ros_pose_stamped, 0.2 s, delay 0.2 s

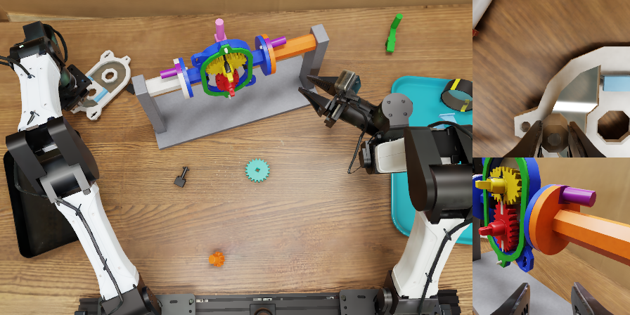R 447 -99 163, 53 84 6, 83 -54 14, 30. L 496 451 32, 11 12 -99, 74 -67 0, 18. Camera 30 42 908, 33 2 -94, -2 -100 -2
right_pose: {position: {x: 0.4472, y: -0.0994, z: 0.1629}, orientation: {x: -0.575, y: -0.372, z: -0.661, w: 0.306}}
right_gripper: {position: 0.0302}
left_pose: {position: {x: 0.4961, y: 0.4510, z: 0.0319}, orientation: {x: -0.910, y: -0.405, z: -0.077, w: 0.032}}
left_gripper: {position: 0.0181}

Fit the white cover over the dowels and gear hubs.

right_pose: {position: {x: 0.4473, y: -0.0994, z: 0.1629}, orientation: {x: -0.575, y: -0.372, z: -0.661, w: 0.306}}
right_gripper: {position: 0.0307}
left_pose: {position: {x: 0.4909, y: 0.4297, z: 0.1793}, orientation: {x: -0.916, y: -0.334, z: -0.212, w: 0.060}}
left_gripper: {position: 0.0049}
